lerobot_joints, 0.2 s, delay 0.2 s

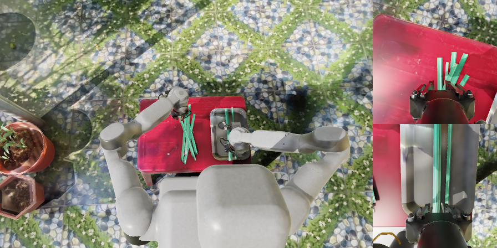R joints 9 44 -87 105 140 -18 55, 317 -171 36, -1 0 -100, 4 -100 0, 28. L joints 2 -68 55 -66 -147 25 -69, 511 97 35, 0 0 -100, 31 -95 0, 26. Camera 47 56 1433, 29 0 -96, -2 -100 -1
{"right_j1.pos": 9.0, "right_j2.pos": 44.0, "right_j3.pos": -86.5, "right_j4.pos": 105.5, "right_j5.pos": 139.6, "right_j6.pos": -17.8, "right_j7.pos": 54.6, "right_grip.pos": 32, "left_j1.pos": 1.7, "left_j2.pos": -67.8, "left_j3.pos": 55.1, "left_j4.pos": -66.0, "left_j5.pos": -147.2, "left_j6.pos": 24.5, "left_j7.pos": -69.4, "left_grip.pos": 29}

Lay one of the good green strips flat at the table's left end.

{"right_j1.pos": 14.2, "right_j2.pos": 40.5, "right_j3.pos": -84.8, "right_j4.pos": 112.0, "right_j5.pos": 144.2, "right_j6.pos": -19.2, "right_j7.pos": 59.5, "right_grip.pos": 32, "left_j1.pos": 2.7, "left_j2.pos": -69.3, "left_j3.pos": 55.9, "left_j4.pos": -62.9, "left_j5.pos": -145.9, "left_j6.pos": 25.3, "left_j7.pos": -67.2, "left_grip.pos": 27}
